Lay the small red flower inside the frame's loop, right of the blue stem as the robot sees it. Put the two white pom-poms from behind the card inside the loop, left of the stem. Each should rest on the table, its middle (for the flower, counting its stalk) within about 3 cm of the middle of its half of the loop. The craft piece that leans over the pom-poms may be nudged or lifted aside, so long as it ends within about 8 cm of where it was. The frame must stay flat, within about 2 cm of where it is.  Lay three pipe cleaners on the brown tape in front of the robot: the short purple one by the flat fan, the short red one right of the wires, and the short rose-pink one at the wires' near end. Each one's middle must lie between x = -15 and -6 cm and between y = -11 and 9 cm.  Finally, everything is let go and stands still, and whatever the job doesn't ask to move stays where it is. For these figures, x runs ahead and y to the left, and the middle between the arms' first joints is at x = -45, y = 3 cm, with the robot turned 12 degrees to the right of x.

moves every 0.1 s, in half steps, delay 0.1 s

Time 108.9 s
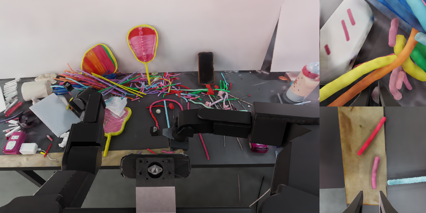C550 R506674344475597501504500600019e593608330 L393682410442572538554499584011e424649319

L520474491497502499512
L529464482498500495508
L528458485501502497510
L526456490503504497506
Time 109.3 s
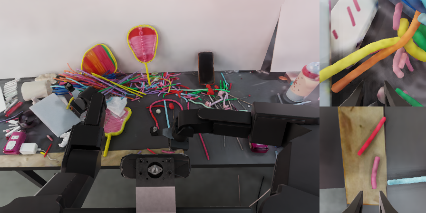C550 R506674344475597501504500600019e593608330 L397681405445576534554501584024e424650318

L513462500
L501468511506500504500
L500478509
L501478511504500505500
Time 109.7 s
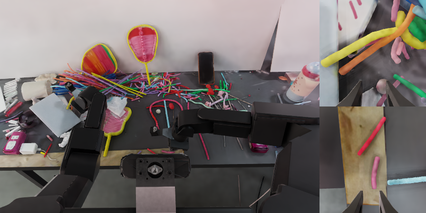C550 R506674344475597501504500600019e593608330 L400679403447578534554500584028e423652316

L499478512504502505500
L501480511
L500482509
L499486507
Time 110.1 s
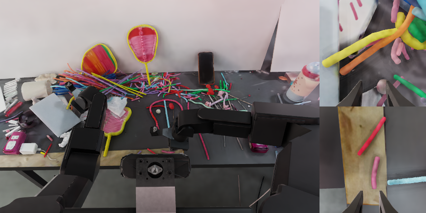C550 R506674344475597501504500600019e593608330 L400678403447577534554501584028e423652316

L501488506
L501488506
L501490506
L500494504
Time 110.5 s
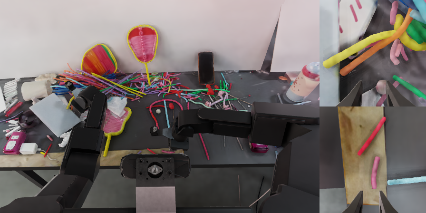C550 R506674344475597501504500600019e593608330 L400677404446577534554501584028e423651316

hold
hold
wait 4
L507504501500488500500
L513506500500474500500
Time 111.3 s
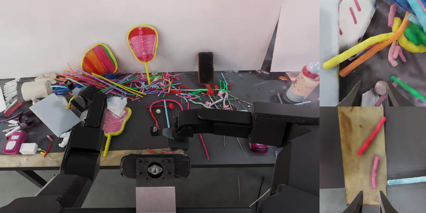C550 R506674344475597501504500600019e593608330 L399676404445576534553500585028e423650317

L527512507497476497500
L545524508495480494500
L532526498495488494500
L523526496494498492500
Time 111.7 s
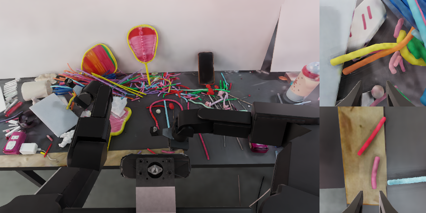C550 R506674344475597501504500600019e593608330 L400674405437574526538499593028e429646323

L514522496496500495500
L514522496496500495500
L516520497497502493500
L516514497498502495500
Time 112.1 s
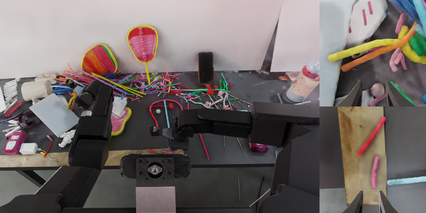C550 R506674344475597501504500600019e593608330 L400676405438575524537500593028e430645324

L514510498
L513510499
L508508499
L501506497
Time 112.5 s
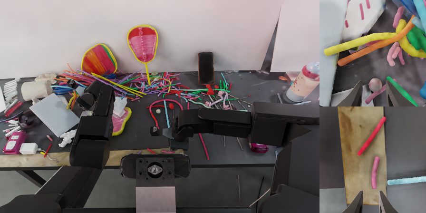C550 R506674344475597501504500600019e593608330 L402676405439576525537500593028e431645324

hold
hold
L496518500
L491534500
L495538498
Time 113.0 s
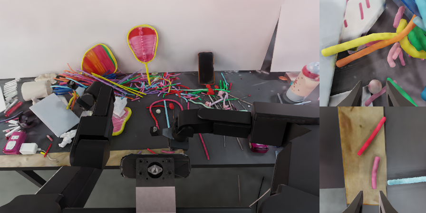C550 R506674344475597501504500600019e593608330 L401678406439575525537499593028e431646324

L498534501
L503520501
L505510498
L507508497498500496491
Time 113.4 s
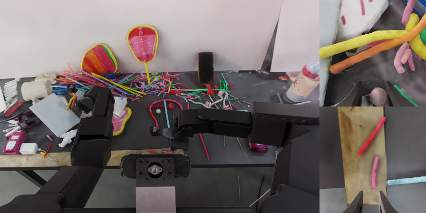C550 R506674344475597501504500600019e593608330 L399683406438575525537500593028e431646324

L508508499498500496491
L506506499499500498485
L506504499499500498491
L506504499499500498485
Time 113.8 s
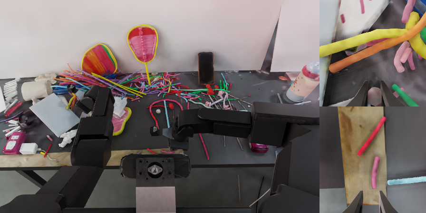C550 R506674344475597501504500600019e593608330 L399683406439575525537499593012e432646324

L504504500500502500489
L504504500500500500491
L502502499500500500491
L504502500499500498491
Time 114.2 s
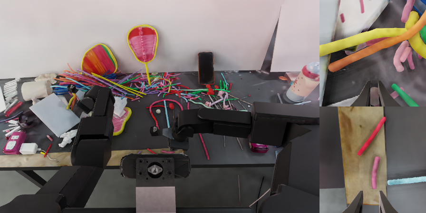C550 R506674344475597501504500600019e593608330 L399683406439575525537499593009e432646324

hold
hold
L502504499
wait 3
L504490498
L507478497
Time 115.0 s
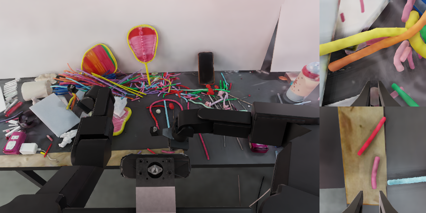C550 R506674344475597501504500600019e593608330 L400683406440576524536499593009e432646324

L511464495
L514456496502504505491
L523438503506506508491
L531424506510504507491
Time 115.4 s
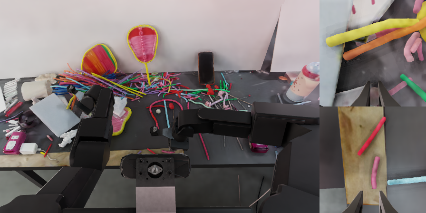C550 R506674344475597501504500600019e593608330 L402682401441579518534504594009e431647323

L528432518511506506491
L503456516510504508491
L486472508508500507491
L485476507505500506491
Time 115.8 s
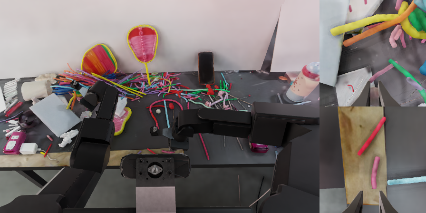C550 R506674344475597501504500600019e593608330 L408676402442579522537502593009e431647323

L485478507505500506491
L485476507506500508491
L487478506505500506491
L491484504
L493492503
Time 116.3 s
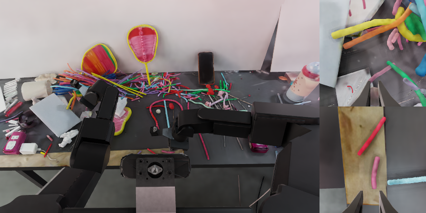C550 R506674344475597501504500600019e593608330 L407674403441577523538501593009e431647323

L492494501
L494494501
L494496501
L494496501
